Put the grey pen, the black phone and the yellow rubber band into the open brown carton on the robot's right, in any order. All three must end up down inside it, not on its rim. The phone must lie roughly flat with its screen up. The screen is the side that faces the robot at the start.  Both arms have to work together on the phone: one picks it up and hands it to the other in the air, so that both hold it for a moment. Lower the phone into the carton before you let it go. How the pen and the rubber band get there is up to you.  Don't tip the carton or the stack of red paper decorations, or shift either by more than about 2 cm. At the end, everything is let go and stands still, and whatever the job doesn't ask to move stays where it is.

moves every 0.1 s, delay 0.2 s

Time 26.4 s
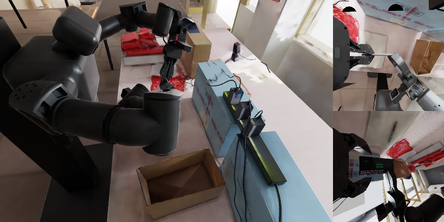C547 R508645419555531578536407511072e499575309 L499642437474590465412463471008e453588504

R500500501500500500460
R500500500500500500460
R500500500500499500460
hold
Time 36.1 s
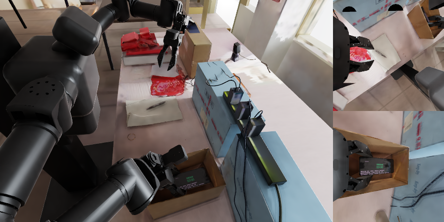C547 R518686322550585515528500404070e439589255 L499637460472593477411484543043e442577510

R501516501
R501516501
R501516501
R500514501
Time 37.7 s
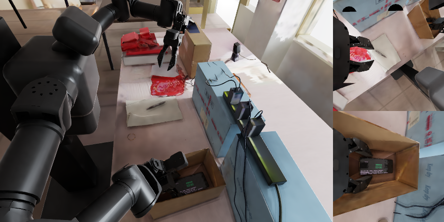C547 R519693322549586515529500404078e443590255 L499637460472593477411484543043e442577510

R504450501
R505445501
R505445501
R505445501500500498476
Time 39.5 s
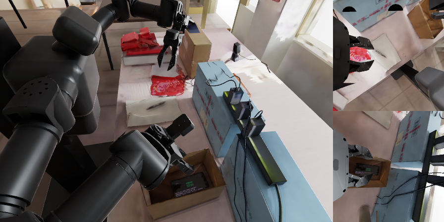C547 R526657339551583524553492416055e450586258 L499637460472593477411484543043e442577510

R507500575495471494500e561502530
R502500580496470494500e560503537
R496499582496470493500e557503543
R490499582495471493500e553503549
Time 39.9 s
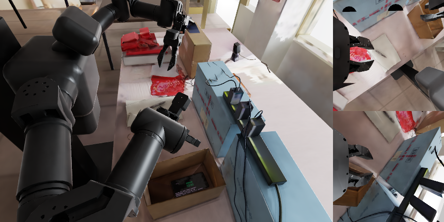C547 R529657365546580537579482441055e470587268 L499637460472593477411484543043e442577510

R484499581496472493500e547503553
R480498576497474493500e539504553
R476498568497477494500e532504551
R476497560497481495500e525503547
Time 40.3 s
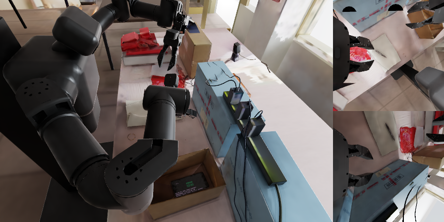C547 R524656401537578550593469481055e490588289 L499637460472593477411484543043e442577510

R478498549498485496500e518502540
R482499536499489497500e512502529
R488500520499493498500e506502517
R495501508e502501506
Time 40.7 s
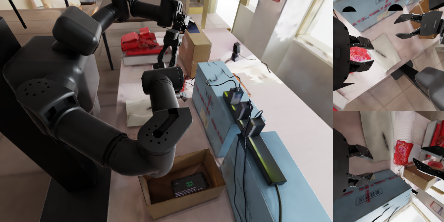C547 R517655418532578555593463499055e497589302 L499637460472593477411484543043e442577510

R499501502
hold
hold
hold
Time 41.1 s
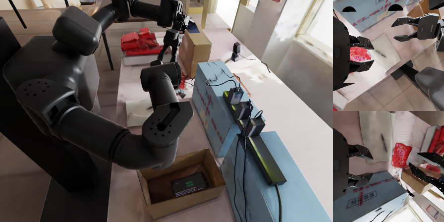C547 R516655420531578555593462501055e499589305 L499637460472593477411484543043e442578510

L498513498500505498500
L497526497499509497500
L493535496499511498500
L492537496499512498500
L492536495498512498500
L493536494498512498500
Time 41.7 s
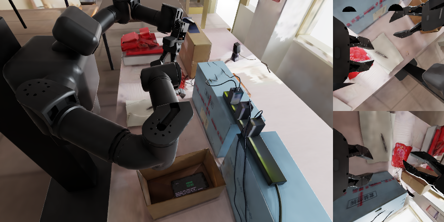C547 R516655420531578555593462502055e499589305 L498650458474595481419490558043e444582510

L493537495499512498500
L493536495499512498500
L493536495499512498500
L494536495498512498500
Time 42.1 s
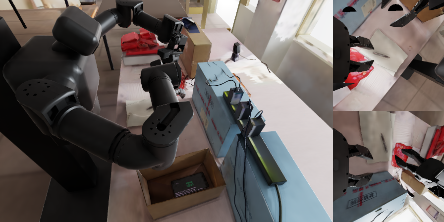C547 R516655420531578555593462502055e499589305 L497665456476596483430495571043e446586509

L493534495498510498500
L495522498499506499500
L495517498500505500500
L497517498500506499500
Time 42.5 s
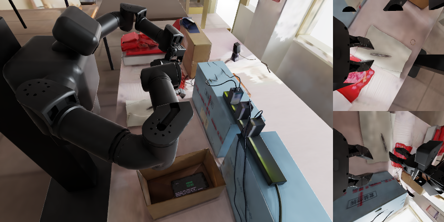C547 R516655420531578555593462502055e499589305 L495676455477596485440498580043e448590507

L496517497499506499500
L497514498499504499500
L497512499500503500500
L497510499500503500500
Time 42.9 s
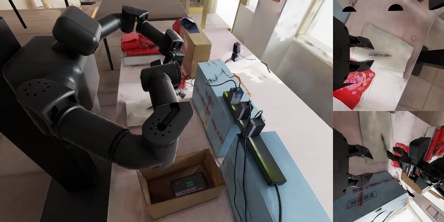C547 R516655420531578555593462502055e499589305 L495681454478597486445500584043e449592507

L497509499
L497508499499502500500
L497509499499503500500
L498508499
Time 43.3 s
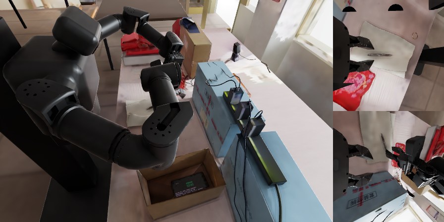C547 R516655420531578555593462502055e499589305 L494684454478597486448501586043e450593506

L498505499
L499502500
hold
hold
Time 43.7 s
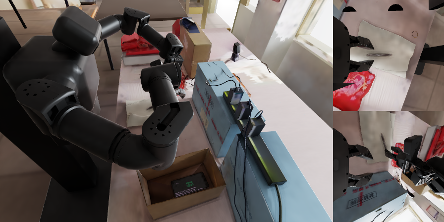C547 R516655420531578555593462502055e499589305 L494686453478597486449501586043e451594506

L498501500
L498501500
hold
L499503500500501500489
L499505500500500500489
L499507500500500500491
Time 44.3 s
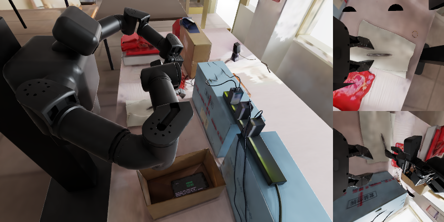C547 R516655420531578555593462502055e499589305 L493687453478597486450501586039e451594505

L500507500
L500506500
L500506500500499500500
L500507500
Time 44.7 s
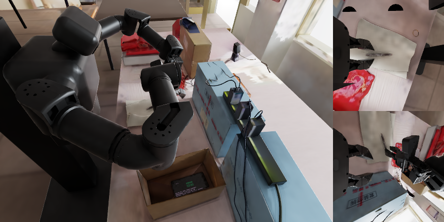C547 R516655420531578555593462502055e499589305 L493689453478597486450501586033e451595505

L500506500
L500506500
L500506500
L500506500
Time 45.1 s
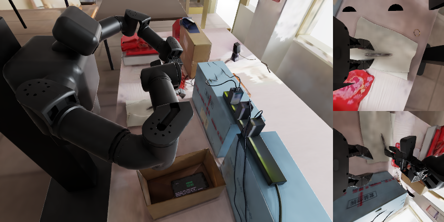C547 R516655420531578555593462502055e499589305 L493692453478597486449501586033e451596505

L500506500500499500500
L500507500
L500506500
L500506500
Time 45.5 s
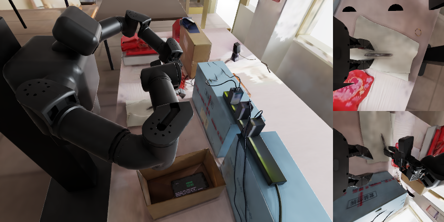C547 R516655420531578555593462502055e499589305 L493694453478597486449501586033e452597504

L500507500501499500500
L500506501
L500505500
L500504500
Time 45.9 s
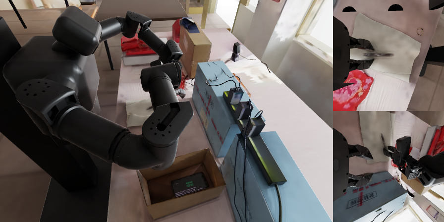C547 R516655420531578555593462502055e499589305 L493696453478597486448501585033e452598504

L500504500
L501505500
L500505500
L500500500
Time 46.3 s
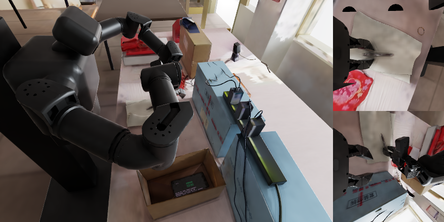C547 R516655420531578555593462502055e499589305 L493697453478597486448501585033e453598504

hold
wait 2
L500500500500500500467
L500500500500500500467
L500500501500500500474
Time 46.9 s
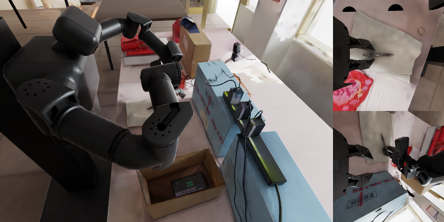C547 R516655420531578555593462502055e499589305 L493697453478597486448501586027e453598503

L499501501500500500491
L499501501500500500492
L499501501500500500492
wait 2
L499494501
L499487501
L501476500
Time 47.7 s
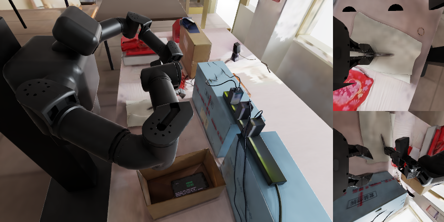C547 R516655420531578555593462502055e499589305 L493696453478597486448501586010e452597504

L504467498
L505476498
L505489498
L503497498
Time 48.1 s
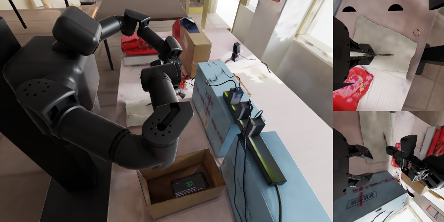C547 R516655420531578555593462502055e499589305 L493688453478597486448501586010e451595506

L503497498
L502497498
L502497498
L502497499
L502498499
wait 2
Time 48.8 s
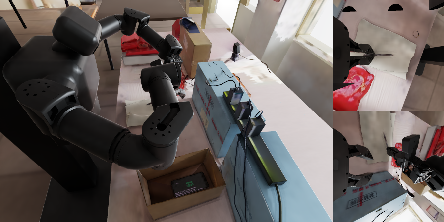C547 R516655420531578555593462502055e499589305 L493688453479597486448501586010e450594506

hold
L504496500499495499492
L508492499498491497492
L512487499497486495492
L514484498496483495492
L515483498496482494492
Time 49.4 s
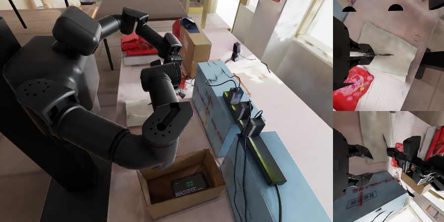C547 R516655420531578555593462502055e499589305 L497684453485597480436506576010e446593509

L515484498496482494492
L515483497496482494492
L515483498496482494492
L515483498496483494492
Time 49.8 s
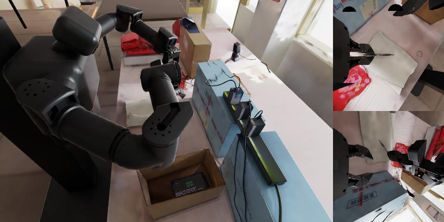C547 R516655420531578555593462502055e499589305 L503677452500596473418516555010e438592513

L515483498496483494492
L515483498496482494492
L514483498496482494492e484504505
L514483498496483494492e486504504
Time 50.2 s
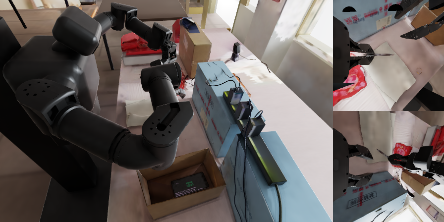C547 R516655420531578555593462502055e499589305 L509671452514594469409524534010e432591515

L513485497496483494492
L512485495497484494492
L510484492497486495492
L505481485498490496492
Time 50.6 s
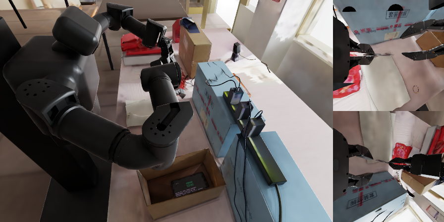C547 R516655420531578555593462502055e499589305 L516664450531590470406534506010e429591517

L501480481499494498492
L496479473
L495479471
L497487481
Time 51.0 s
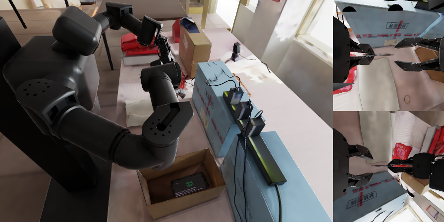C547 R516655420531578555593462502055e499589305 L515656442535589472407536497010e431589516

L500495494
hold
hold
hold
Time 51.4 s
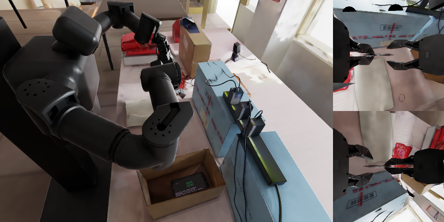C547 R516655420531578555593462502055e499589305 L515654439535589471407536498010e433588515

R500500500500500500460
R500500500500500500460
R500500500500500500460
R500500500500500500473
R500500500500500500485
